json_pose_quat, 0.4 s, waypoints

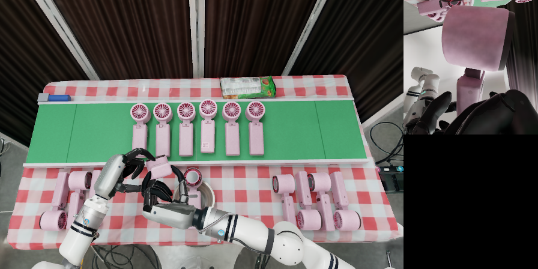R 352 93 287, 91 17 -39, -25 95 -18, 49, tips -31 93 118, -47 132 135, -42 84 79, -49 82 58, -69 84 49. L 367 124 233, 8 -100 -1, 97 8 24, 46, tips 17 93 119, 37 129 140, 40 86 94, 46 86 65, 62 90 52. Camera 209 -6 889, 37 1 -93, 3 -100 0
{"right": {"position": [0.352, 0.093, 0.287], "rotation": [0.553, -0.155, 0.819, -0.003], "gripper": 0.049, "thumb": [-0.031, 0.093, 0.118], "index": [-0.047, 0.132, 0.135], "middle": [-0.042, 0.084, 0.079], "ring": [-0.049, 0.082, 0.058], "little": [-0.069, 0.084, 0.049]}, "left": {"position": [0.367, 0.124, 0.233], "rotation": [0.570, 0.541, 0.461, -0.412], "gripper": 0.046, "thumb": [0.017, 0.093, 0.119], "index": [0.037, 0.129, 0.140], "middle": [0.040, 0.086, 0.094], "ring": [0.046, 0.086, 0.065], "little": [0.062, 0.090, 0.052]}}

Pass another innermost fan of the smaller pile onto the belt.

{"right": {"position": [0.386, 0.047, 0.268], "rotation": [0.640, -0.212, 0.721, -0.161], "gripper": 0.025, "index": [-0.047, 0.131, 0.135]}, "left": {"position": [0.365, 0.163, 0.231], "rotation": [0.570, 0.537, 0.467, -0.411], "gripper": 0.052, "thumb": [0.017, 0.094, 0.119]}}
